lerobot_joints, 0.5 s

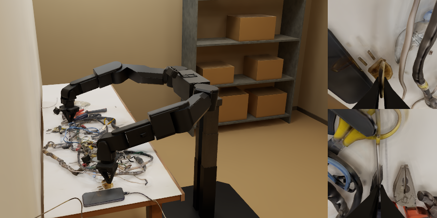R joints -92 28 114 -40 -102 27 74, 728 -296 19, 1 0 -100, 61 -80 1, 3. L joints 98 -53 -116 61 98 -24 -75, 625 441 33, -2 0 -100, -49 -87 1, 6. Torso joints 140. Base. Camera 795 1706 798, -28 -90 -34, -95 30 0
{"right_j1.pos": -91.8, "right_j2.pos": 28.1, "right_j3.pos": 113.6, "right_j4.pos": -40.0, "right_j5.pos": -101.5, "right_j6.pos": 27.0, "right_j7.pos": 74.3, "right_grip.pos": 3, "left_j1.pos": 98.0, "left_j2.pos": -52.9, "left_j3.pos": -116.0, "left_j4.pos": 60.7, "left_j5.pos": 98.2, "left_j6.pos": -23.8, "left_j7.pos": -75.2, "left_grip.pos": 6, "t1.pos": 140.0, "forward.pos": 0.0, "left.pos": 0.0, "turn_left.pos": 0.0}

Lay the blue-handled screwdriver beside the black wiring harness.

{"right_j1.pos": -92.6, "right_j2.pos": 28.1, "right_j3.pos": 113.5, "right_j4.pos": -40.2, "right_j5.pos": -103.4, "right_j6.pos": 22.7, "right_j7.pos": 77.7, "right_grip.pos": 0, "left_j1.pos": 100.3, "left_j2.pos": -52.9, "left_j3.pos": -116.0, "left_j4.pos": 60.0, "left_j5.pos": 99.1, "left_j6.pos": -25.4, "left_j7.pos": -79.1, "left_grip.pos": 0, "t1.pos": 140.0, "forward.pos": 0.0, "left.pos": 0.0, "turn_left.pos": 0.0}
